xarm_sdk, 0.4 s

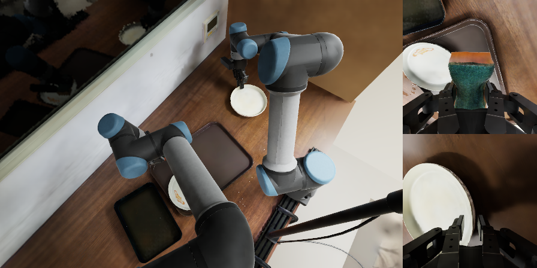R 470 -546 47, -32 19 -93, 80 -48 -37, 22. L 518 21 177, -24 -26 -94, 79 -62 -4, 39. Camera 178 221 1065, 26 -37 -89, -82 -57 0
right.set_servo_cartesian([469.8, -545.9, 47.2, -158.2, -0.1, 59.0])
right.set_gripper_position(221)
left.set_servo_cartesian([517.8, 21.1, 176.7, -177.8, 20.6, 52.8])
left.set_gripper_position(395)

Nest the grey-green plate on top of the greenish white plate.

right.set_servo_cartesian([480.2, -537.8, 97.8, -157.8, -0.2, 57.4])
left.set_servo_cartesian([517.8, 21.0, 176.8, -177.8, 20.6, 52.8])
left.set_gripper_position(1)
